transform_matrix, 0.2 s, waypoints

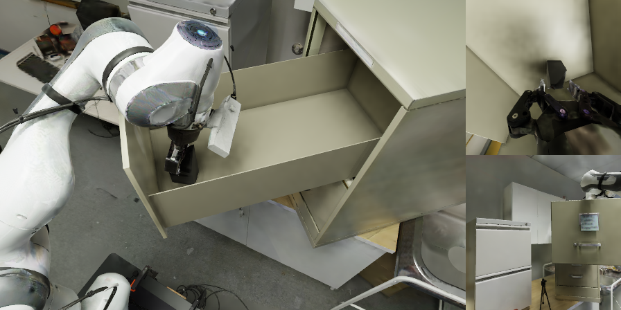R 389 -29 539, -8 26 -96, -95 -31 -1, 60. Camera 110 -346 1106, 51 30 -81, 50 -87 -1
matrix: 0.304 -0.949 -0.078 0.389 -0.914 -0.314 0.258 -0.029 -0.270 -0.007 -0.963 0.539; gripper: 0.060

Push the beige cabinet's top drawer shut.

matrix: 0.306 -0.949 -0.080 0.387 -0.911 -0.316 0.264 -0.028 -0.275 -0.008 -0.961 0.551
